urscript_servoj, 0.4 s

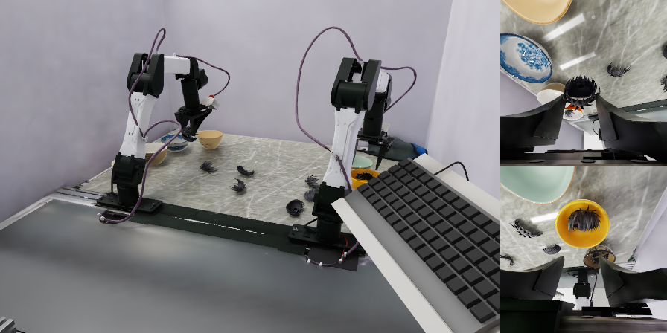R joints -12 106 89 -72 0 -1, 309 -370 122, 2 -1 -100, -19 -98 0, 77. L joints -3 117 107 -73 3 20, 391 291 130, 11 -5 -99, -40 -92 0, 61. Camera -875 -388 592, 87 30 -40, 32 -95 0
servoj([-0.2118, 1.8535, 1.5472, -1.2555, 0.0031, -0.0173]) # right
rq_move(26) # right
servoj([-0.0558, 2.0505, 1.8725, -1.2824, 0.0471, 0.3560]) # left
rq_move(74) # left

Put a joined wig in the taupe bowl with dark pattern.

servoj([-0.2118, 1.8535, 1.5472, -1.2537, 0.0031, -0.0173]) # right
rq_move(25) # right
servoj([0.0863, 1.9981, 1.8759, -1.4036, 0.0297, 0.3442]) # left
rq_move(96) # left
